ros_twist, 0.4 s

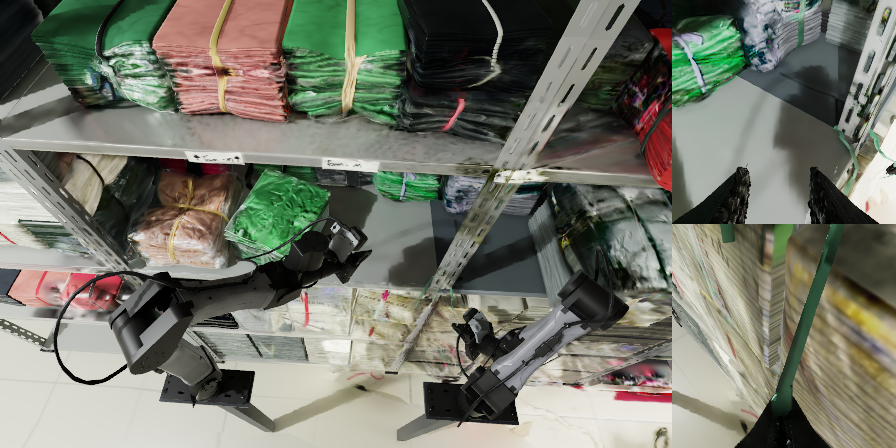R 217 -333 -99, 60 59 -53, 71 -71 1, 2. L 295 -43 192, 57 -75 -33, -79 -61 1, 32. Camera -147 1 954, 55 3 -83, 6 -100 1

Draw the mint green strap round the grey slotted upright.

right_twist: {linear: {x: 0.000, y: 0.000, z: 0.000}, angular: {x: 0.00, y: 0.00, z: 0.00}}
right_gripper: {position: 0.000}
left_twist: {linear: {x: 0.000, y: 0.000, z: 0.000}, angular: {x: 0.00, y: 0.00, z: 0.00}}
left_gripper: {position: 0.033}
